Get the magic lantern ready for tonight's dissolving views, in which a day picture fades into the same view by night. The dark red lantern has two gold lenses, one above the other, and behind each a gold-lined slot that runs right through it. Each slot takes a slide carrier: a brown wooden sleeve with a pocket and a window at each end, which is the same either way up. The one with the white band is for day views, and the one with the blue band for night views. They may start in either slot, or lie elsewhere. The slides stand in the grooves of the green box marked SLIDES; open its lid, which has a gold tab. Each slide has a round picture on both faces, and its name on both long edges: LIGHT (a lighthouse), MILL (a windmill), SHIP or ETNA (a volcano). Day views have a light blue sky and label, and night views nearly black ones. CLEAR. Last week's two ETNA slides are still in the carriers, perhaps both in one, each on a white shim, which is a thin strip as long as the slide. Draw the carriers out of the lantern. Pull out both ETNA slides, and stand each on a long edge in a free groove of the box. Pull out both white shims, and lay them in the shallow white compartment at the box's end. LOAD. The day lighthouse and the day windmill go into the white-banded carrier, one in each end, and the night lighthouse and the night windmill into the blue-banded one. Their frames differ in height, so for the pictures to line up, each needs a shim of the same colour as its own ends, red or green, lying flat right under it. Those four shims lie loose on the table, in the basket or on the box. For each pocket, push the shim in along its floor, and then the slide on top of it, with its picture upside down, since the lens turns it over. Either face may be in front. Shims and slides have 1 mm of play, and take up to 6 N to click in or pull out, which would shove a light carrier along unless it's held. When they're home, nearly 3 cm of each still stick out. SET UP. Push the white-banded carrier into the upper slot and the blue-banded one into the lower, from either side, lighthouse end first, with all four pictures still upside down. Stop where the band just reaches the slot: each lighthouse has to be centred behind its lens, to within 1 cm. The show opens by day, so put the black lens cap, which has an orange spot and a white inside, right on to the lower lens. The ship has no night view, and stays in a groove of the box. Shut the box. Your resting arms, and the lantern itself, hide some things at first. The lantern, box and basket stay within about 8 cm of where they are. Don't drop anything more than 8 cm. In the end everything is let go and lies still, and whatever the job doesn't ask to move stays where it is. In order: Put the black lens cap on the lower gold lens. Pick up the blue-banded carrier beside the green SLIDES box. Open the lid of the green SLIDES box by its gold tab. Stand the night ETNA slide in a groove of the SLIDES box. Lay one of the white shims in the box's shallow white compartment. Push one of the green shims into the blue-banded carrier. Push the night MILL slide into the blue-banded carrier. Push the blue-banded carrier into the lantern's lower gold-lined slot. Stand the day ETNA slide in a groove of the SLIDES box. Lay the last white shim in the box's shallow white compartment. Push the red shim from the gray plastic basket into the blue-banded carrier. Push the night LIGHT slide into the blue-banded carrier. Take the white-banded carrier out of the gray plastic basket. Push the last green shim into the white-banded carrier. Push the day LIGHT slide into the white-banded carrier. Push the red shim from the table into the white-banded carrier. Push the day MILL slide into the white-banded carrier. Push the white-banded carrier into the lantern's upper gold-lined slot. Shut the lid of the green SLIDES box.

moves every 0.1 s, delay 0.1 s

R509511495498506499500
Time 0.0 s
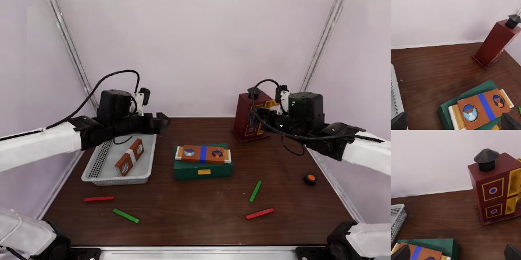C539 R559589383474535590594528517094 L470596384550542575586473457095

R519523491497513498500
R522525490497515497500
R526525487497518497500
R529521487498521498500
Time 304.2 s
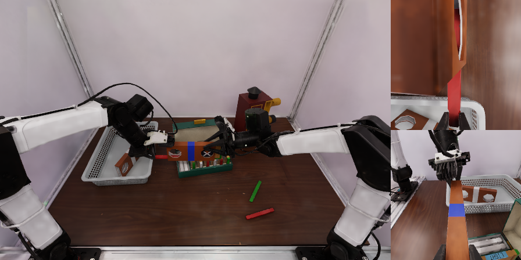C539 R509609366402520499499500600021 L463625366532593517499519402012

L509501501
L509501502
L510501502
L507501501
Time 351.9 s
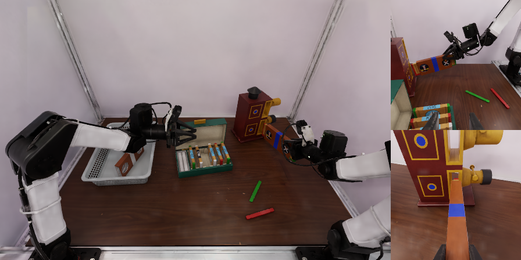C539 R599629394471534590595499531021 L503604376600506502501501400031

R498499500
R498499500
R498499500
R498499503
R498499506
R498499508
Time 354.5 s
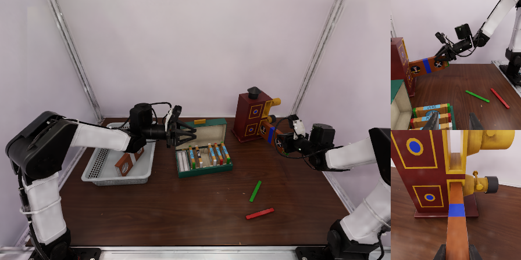C539 R596630404471533590595499531021 L503604376600506502501501400031

R499489508510500501490
R499489507514500502490
R500491505514500502490
R501492502514500502490
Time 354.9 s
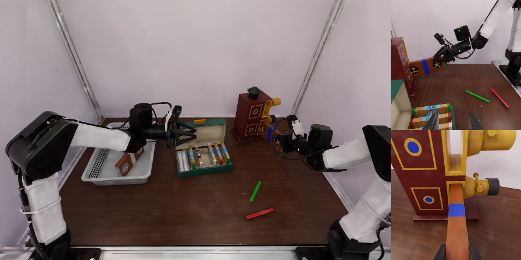C539 R595631406470529591595499531021 L503604376600506502501501400031

R502492499512500502490
R502493498511500502490
R502494497509500502490
R502495497507500501490
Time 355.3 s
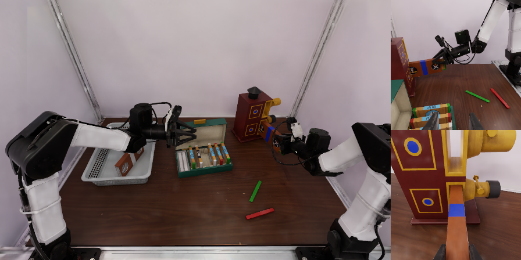C539 R595633406470524592595499531021 L503604376600506502501501400031

R502497497505500501490
R502499497504500501490
R502502496503501501490
R502503496
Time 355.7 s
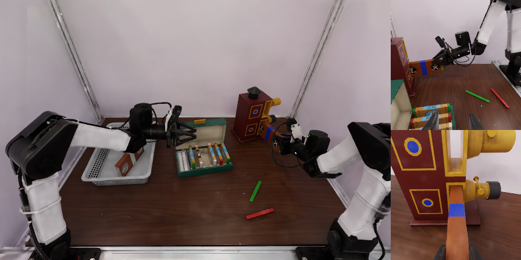C539 R595633407469522593595499531021 L503604376600506502501501400031

R501503498
R500503500
R499502501
R499502504
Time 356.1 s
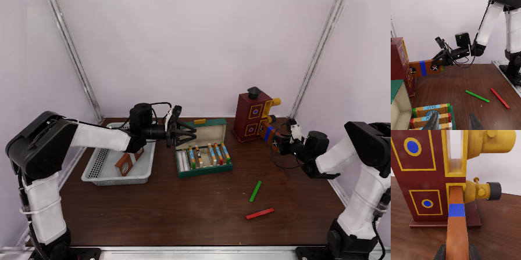C539 R594634407469521593595499532021 L503604376600506502501501400031

R498501506
R498501507
R498500507
R498501507
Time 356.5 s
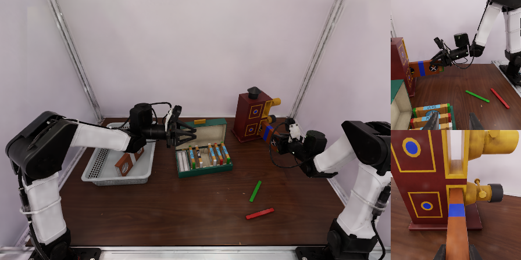C539 R594634409469520593595499532021 L503604376600506502501501400031

R499501507
R498501508
R498501508
R498501508
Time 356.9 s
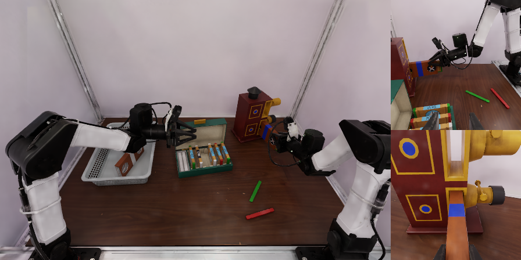C539 R593634412469520593595499532021 L503604376600506502501501400031

R498501508
R498501508
R498501507
R499501508
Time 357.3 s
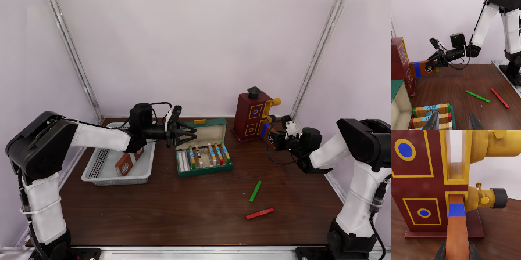C539 R592634414469520593595499532021 L503604376600506502501501400031

R498501508
R498501508
R498501508
R498500508
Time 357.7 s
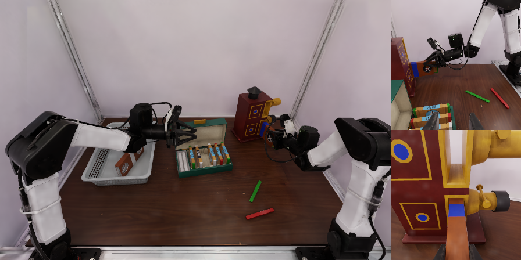C539 R591634417469520593595499532021 L503604376600506502501501400031

R498500508
R499500505
R500500502
hold
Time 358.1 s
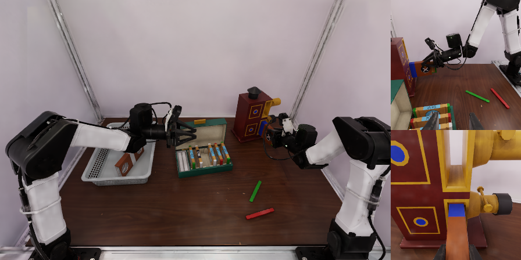C539 R591634419469520593595499532021 L503604376600506502501501400031

hold
R500500500499500500520 L486503494497495504500
R500500500499500500520 L473505489495491508500
R500501500499500500518 L468506486493489509500
R500507497497500500512 L461502483493487511505
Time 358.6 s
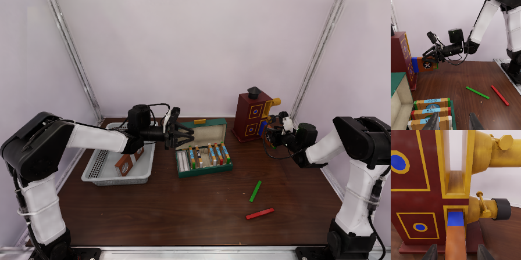C539 R591631420469516594595498531040 L498606375599511508508497400031

R500513495495500500511 L459503482493486511505
R500513495495500500507 L463511483491488512500
R501511490496499500500 L461516482489487513500
R502509486497499500500 L460519482488486514500
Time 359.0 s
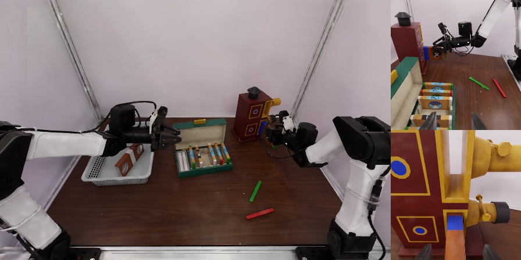C539 R591631420469517594595498531050 L487603371596519520521495402036

R502508485497499500500 L463522481488487513500
R506501476 L460520480488487514500
R511494468501499499500 L458521480488486514500
R511493467 L462523481488488513500
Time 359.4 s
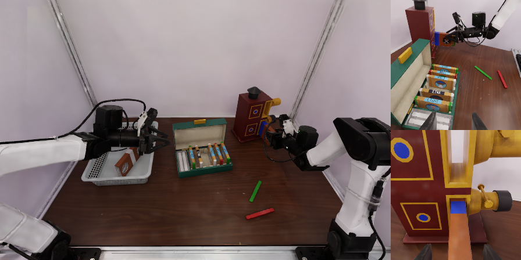C539 R591635414469521593595500532050 L476605368590531531535491407036

R515493465 L459525480487487514506
R517496464502500500500 L458527481486486515506
R514500468 L465527483487488513500
R509498480 L462530483486487514500
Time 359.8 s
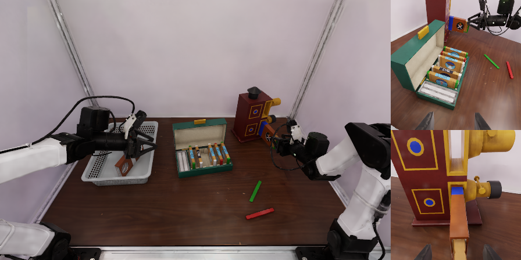C539 R595635403471522593595501530050 L464607365581542540549488414042

R503494493503498499500 L460532483485485515500
R501497496502498499500 L454536485483483517505
R502499496 L453536485483481518505
R502499496 L454538487482481518505
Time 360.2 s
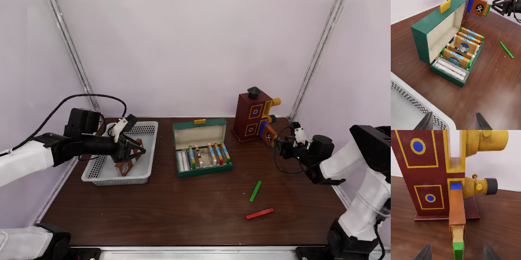C539 R596633402470521593595501530050 L453613363568557547564487424046

R502499496 L456538489483481518500
R502499497 L456536492483481518500
R501498498 L457533495484480517500
L458532497485479517505
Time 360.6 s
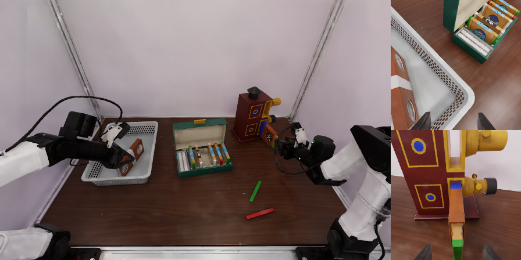C539 R596633401470520593595500531050 L440622362548573549578490438048

L460531500485479517505
L462528501486479516505
L465524501487480514500
L469519500490483511500
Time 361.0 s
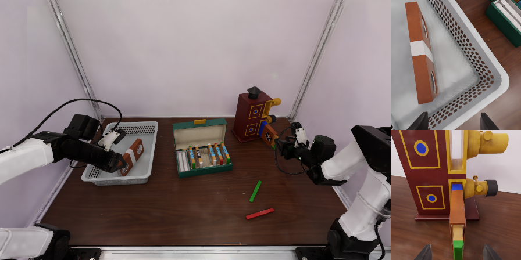C539 R596633401469520593595499532050 L429631363526585545589497454054

L478517501492487508500
L485515501495491505500
L492515502496493504500
L494512502497494502500
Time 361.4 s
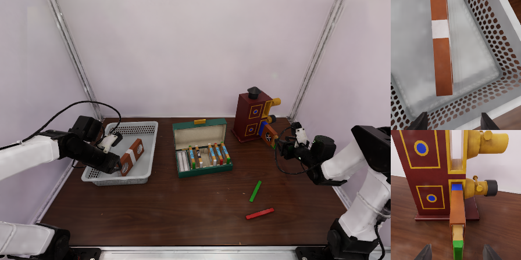C539 R596633401469520593595499532050 L424636364516589542593501462054

L495512503498495502500
L497512502498496501500
L497512502499496501500
L497513501498496501500
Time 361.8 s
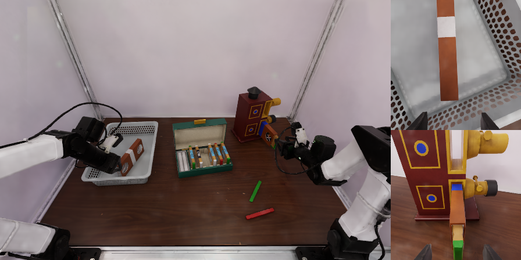C539 R596633401469520593595499532050 L424638366514590542593502464054

L497512499498496501500
L497512497497496500500
L497510495498497500500
L498509494498497500500
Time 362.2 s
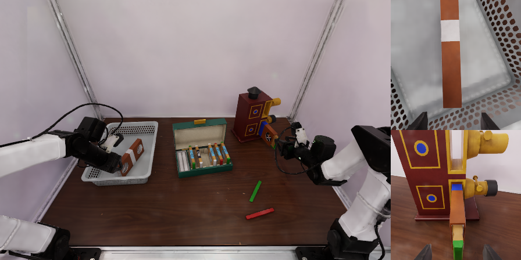C539 R596633401469520593595499532050 L424639367513590542594503465054

L498509494497497500500
L498509493497497500500
L498507494498498500500
L498506495
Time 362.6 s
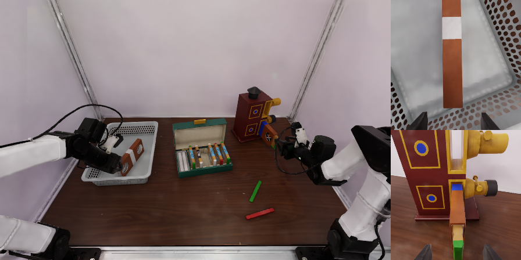C539 R596633401469520593595499532050 L423641366512590541594502467054

L499502498
hold
L500498501
L500498501
L500498501
L500498501
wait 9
L503502510
L505504518502500500500
L506504520
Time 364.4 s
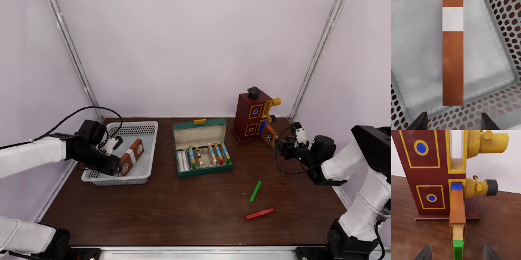C539 R596633401469520593595499532050 L423642366512590541595502468054

L507505522
L507503522
L507503521
L507503517
